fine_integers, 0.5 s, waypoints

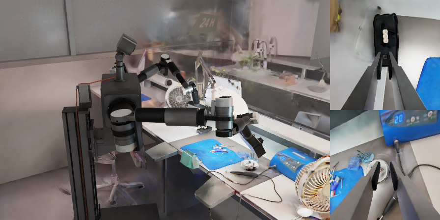R 734 -183 106, 52 33 -79, 21 -94 -25, 16. L 583 339 53, 25 15 -96, 49 -87 -1, 8. Base. Camera 52 -1515 861, 14 93 -34, 99 -15 0
73419,-18278,10552,-27094,-1911,-8165,1613,58322,33868,5298,-29338,-7619,-4319,847,0,0,0

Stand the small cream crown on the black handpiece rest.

73435,-18273,10559,-27092,-1916,-8167,1630,58468,33980,4675,-29366,-7559,-4404,349,0,0,0
